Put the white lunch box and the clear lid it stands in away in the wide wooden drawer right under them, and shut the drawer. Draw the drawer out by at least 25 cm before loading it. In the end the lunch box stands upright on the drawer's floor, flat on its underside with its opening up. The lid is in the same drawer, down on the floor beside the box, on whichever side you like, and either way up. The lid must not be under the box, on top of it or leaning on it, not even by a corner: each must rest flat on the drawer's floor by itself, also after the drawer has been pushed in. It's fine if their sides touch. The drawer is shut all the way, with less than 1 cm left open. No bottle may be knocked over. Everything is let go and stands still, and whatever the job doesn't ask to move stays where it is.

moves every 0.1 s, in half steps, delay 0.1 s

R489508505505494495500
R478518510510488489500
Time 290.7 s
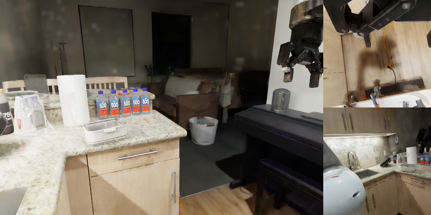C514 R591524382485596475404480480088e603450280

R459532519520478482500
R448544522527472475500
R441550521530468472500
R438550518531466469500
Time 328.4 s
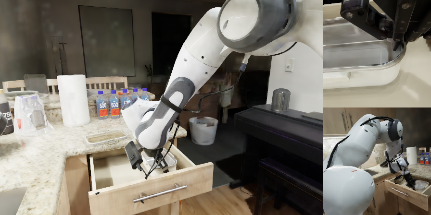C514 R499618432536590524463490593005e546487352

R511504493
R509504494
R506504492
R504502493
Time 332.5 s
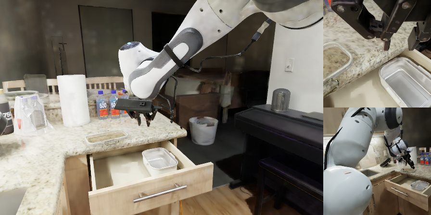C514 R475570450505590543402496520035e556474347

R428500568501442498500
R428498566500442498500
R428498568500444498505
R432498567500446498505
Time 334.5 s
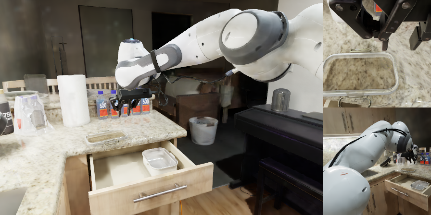C514 R450565469479590537412499452040e550499361

R504512509
R504510507
R501508506
R499504502
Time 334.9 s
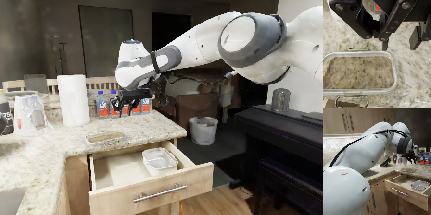C514 R451566470479591537413500451040e549500362

hold
hold
hold
hold
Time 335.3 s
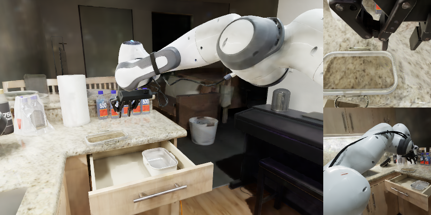C514 R450567470479591537413500451040e549501362

hold
hold
R504500501
hold
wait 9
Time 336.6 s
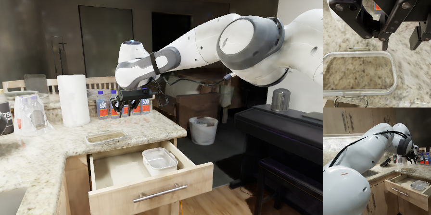C514 R451567470479591537413500451040e549502362

hold
R500518502
R497536505500498498500
R497564511
R492582517498496499500
R488570519
R483562523
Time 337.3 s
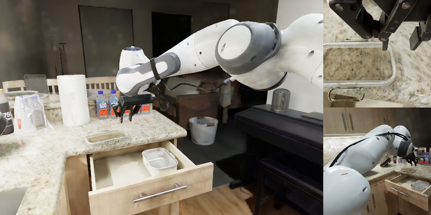C514 R452576470481592534413500450040e548505363

R481552523
R481544521
R480530518505498503500
R482526517507498502500
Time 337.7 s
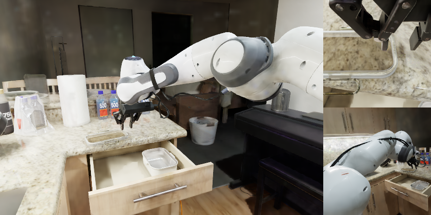C514 R452584471481593532413500450040e547511364

R482522517507500502500
R484522517507500502500
R485522516507500502500
R485518514507500504500
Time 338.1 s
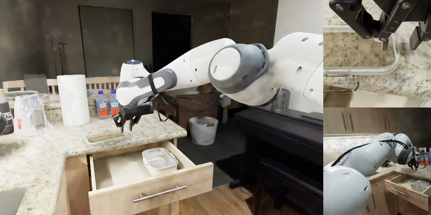C514 R451587471481593533413500450040e546514364

R485518514507498504500
R485518516507498504500
R487518514507500502500
R487514516507500502500
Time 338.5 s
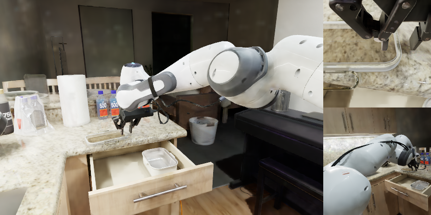C514 R451589472481593532413500450040e546516364

R487510514507500502500
R489510513507500502500
R488510511507498502500
R488510511505498503500
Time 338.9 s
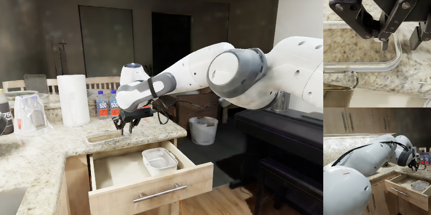C514 R451589472481592533413500450040e545517364

R488510511505498503500
R490510511
R492510508
R497510505
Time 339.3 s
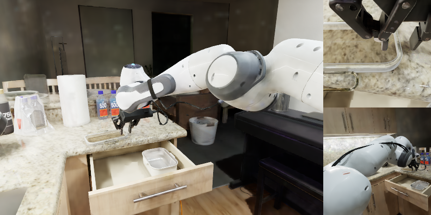C514 R450589473479592534414499450040e545518364

R500510502
R502510500
R503510497
R505510497
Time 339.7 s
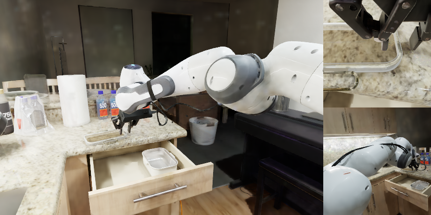C514 R449589474479591535414499449040e544519364

R505510497
R505510497
R505510497500500498460
R505510497500500498460
R507510496500502498462
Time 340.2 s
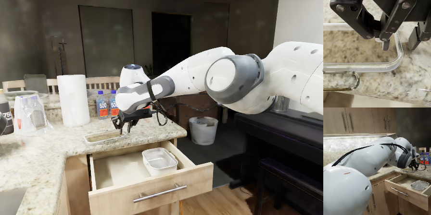C514 R448589474478591535414499449032e544519364

R510512498499502496472
R512512497497502497481
R509512494497502497491
R508512492
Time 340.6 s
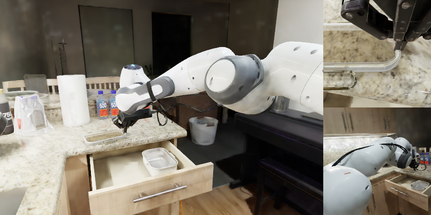C514 R449589474478591536414500449003e544519364

R508512490
R508512490
R508512490
R508512492
R508512492
R508512490
R508494490
R508476490
R509448485
R509420479
R513416462495520497496
R515416445496534499496
R521430427498548499496
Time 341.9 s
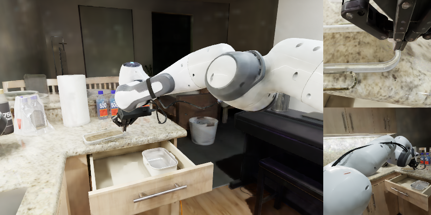C514 R448585473479591536412499452003e544516363

R528446416499554496496
R531454410499556496496
R533458409501558498496
R535456409502558500496
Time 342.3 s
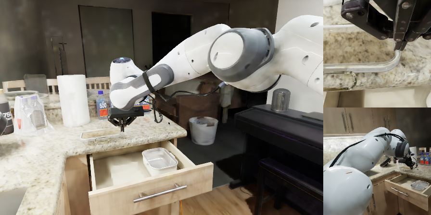C514 R449583462490592539403499477003e544503359

R537456408502560500496
R537454408502560500496
R537454408503560497496
R535452409503558497496
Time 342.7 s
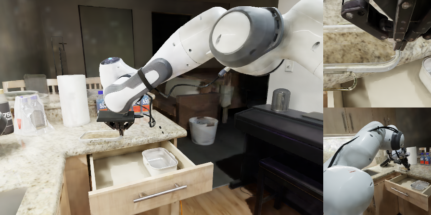C514 R451583451500592540400498504003e542495353

R532452407503558497496
R532454407504558499496
R530454408504558499496
R528456408504558501496
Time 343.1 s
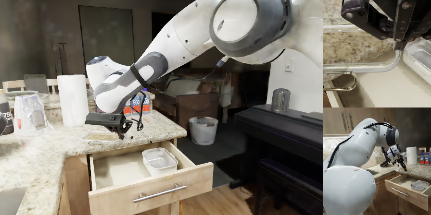C514 R453583439512592538405499531003e540490348

R528458408502558501496
R525458405502558501496
R525460403500558502496e493454448
R522460401500558502496e493456448
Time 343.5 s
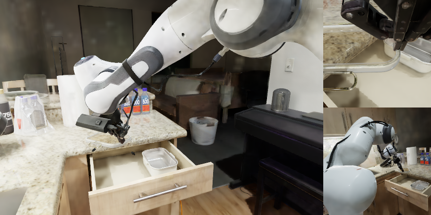C514 R456582429522591535417499555003e537487343

R521460402500558502496
R521460402500558502496
R519460404501556504496
R516462426501542504496
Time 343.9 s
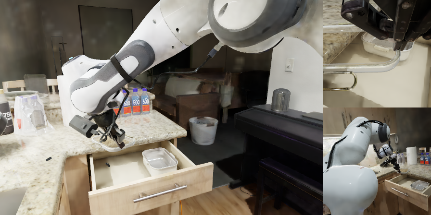C514 R458582417531591528435499576003e535486338

R516462432499538504496
R517464436499534502496
R515464438499532502497
R514464441499528502497
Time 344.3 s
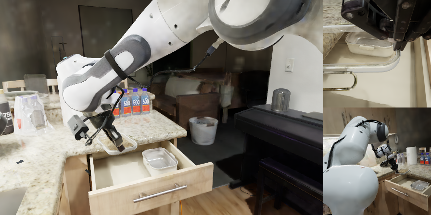C514 R459582412534591524446498584003e534485337

R510464450499522502497
R509464452499520502497
R509462454499518502497
R509462454499518502497
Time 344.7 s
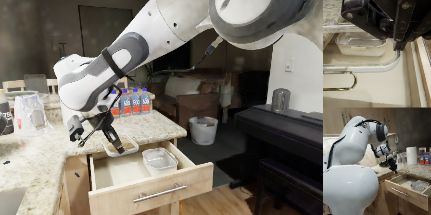C514 R459582408536591521455498589003e534484336

R511462452499518502497
R511462452499520502497
R510464456498516500497
R507464463498512500497
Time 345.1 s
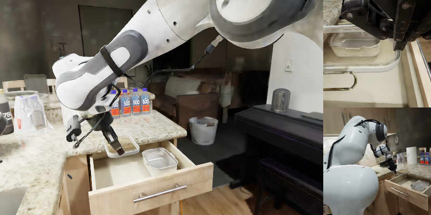C514 R460582405537591519461497592003e534484335

R507464469499508502497
R505464472499506502497
R505464472
R505464472
